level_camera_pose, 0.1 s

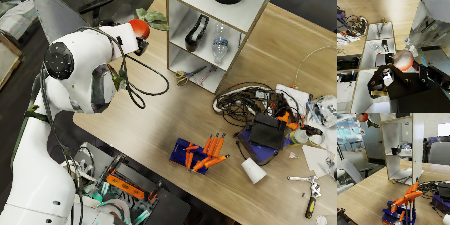R -101 690 429, 30 72 62, -84 -12 53, 59. Camera 1345, 1 97 26, 100 -1 0
R475673357530572562416488553059

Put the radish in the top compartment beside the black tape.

R477651358541556572414498550020
